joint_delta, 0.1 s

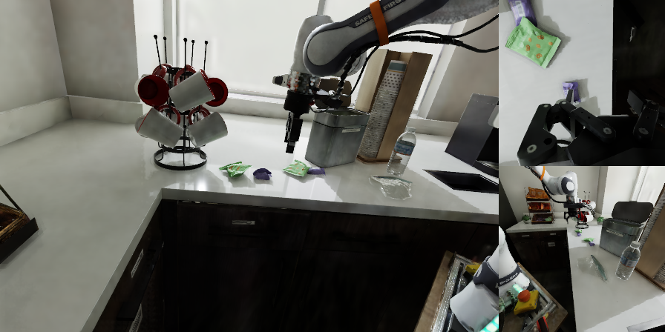R joints 5 3 -1 -121 1 126 -37, 558 51 140, 2 2 -100, -65 76 1, 89. Camera 164 656 389, 61 -68 -41, -70 -70 11

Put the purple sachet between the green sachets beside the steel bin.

R477638500641532516386500
